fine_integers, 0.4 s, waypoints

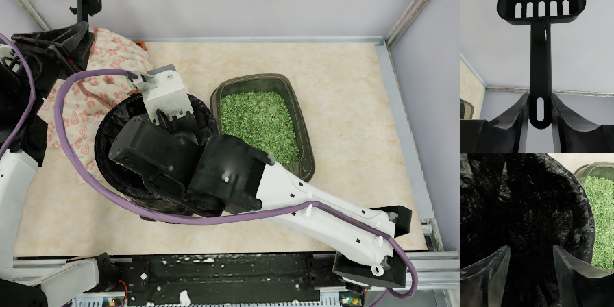R 256 91 310, 78 25 -58, 33 -94 3, 46. L 447 271 370, 97 -26 -2, 3 4 100, 21. Camera 39 3 789, 35 -2 -94, -2 -100 1
25593,9074,31016,-26410,-4633,-13744,4630,44724,27065,37044,13063,10561,9662,2141

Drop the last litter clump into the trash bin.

34476,-5714,31778,-26805,-3921,-14598,4526,44733,27076,37042,13062,10560,9667,0
